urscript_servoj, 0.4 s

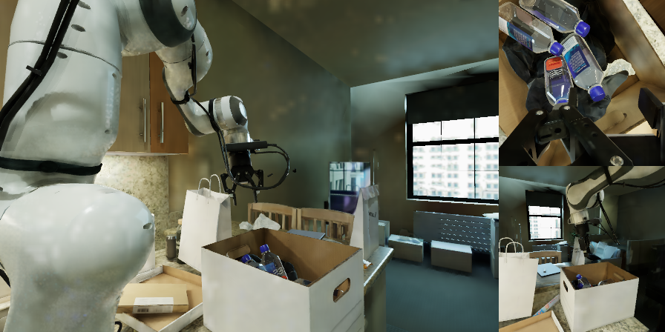R joints 6 4 13 -109 -11 105 -24, 528 130 395, -8 -22 -97, -73 67 -9, 62. Camera -101 -350 510, 81 59 0, 59 -81 -1
servoj([0.1085, 0.0683, 0.2183, -1.8962, -0.1960, 1.8315, -0.4145])
rq_move(75)

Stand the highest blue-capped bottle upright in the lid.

servoj([0.1059, 0.3003, 0.2164, -1.6874, -0.2444, 1.8757, -0.6566])
